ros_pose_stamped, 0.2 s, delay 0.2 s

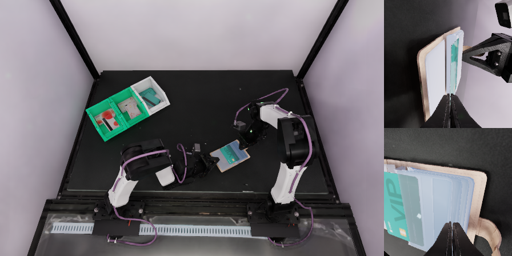R 281 -207 25, -20 32 -93, 50 -78 -38, 0. L 216 -91 31, 47 -83 -30, 15 -26 95, 0. Camera -171 -12 956, 51 3 -86, 2 -100 -2
right_pose: {position: {x: 0.2815, y: -0.2072, z: 0.0252}, orientation: {x: -0.942, y: -0.275, z: 0.053, w: 0.185}}
right_gripper: {position: 0.0000}
left_pose: {position: {x: 0.2159, y: -0.0909, z: 0.0308}, orientation: {x: 0.780, y: 0.207, z: 0.152, w: 0.570}}
left_gripper: {position: 0.0000}

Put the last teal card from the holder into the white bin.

right_pose: {position: {x: 0.2844, y: -0.2127, z: 0.0163}, orientation: {x: -0.943, y: -0.282, z: 0.060, w: 0.164}}
left_pose: {position: {x: 0.2203, y: -0.0987, z: 0.0288}, orientation: {x: 0.790, y: 0.209, z: 0.149, w: 0.557}}
left_gripper: {position: 0.0130}
